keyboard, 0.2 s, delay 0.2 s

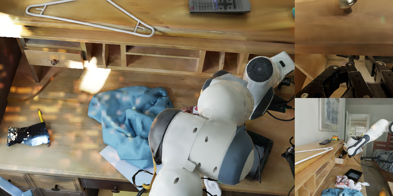R 427 1151 838, 38 80 46, -91 22 36, 22. Camera 1352, 0 83 56, 100 0 0

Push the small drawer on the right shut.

> d3 r16 s10 e2 l3 x22
